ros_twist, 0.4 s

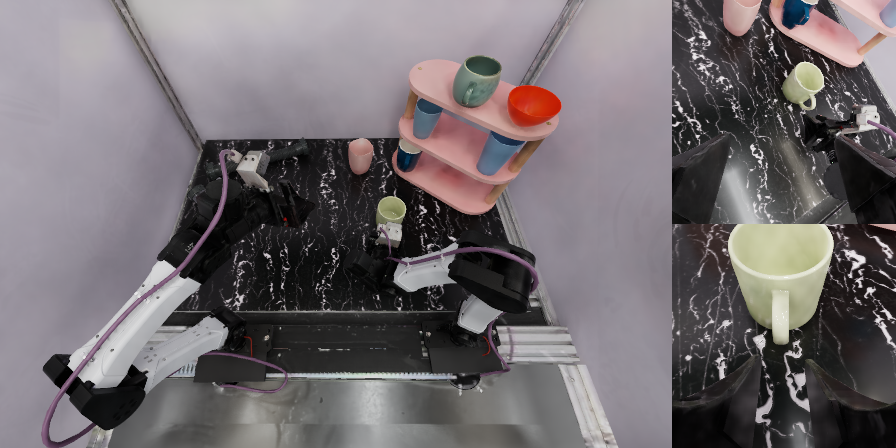R 268 -124 61, 92 -29 -25, -29 -96 1, 38. L 246 115 311, 76 -57 -29, -44 -80 41, 87. Camera -136 21 855, 51 0 -86, -2 -100 -2

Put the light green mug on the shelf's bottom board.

right_twist: {linear: {x: 0.037, y: -0.010, z: 0.000}, angular: {x: 0.00, y: 0.00, z: 0.00}}
right_gripper: {position: 0.038}
left_twist: {linear: {x: 0.000, y: 0.000, z: 0.000}, angular: {x: 0.00, y: 0.00, z: 0.00}}
left_gripper: {position: 0.087}
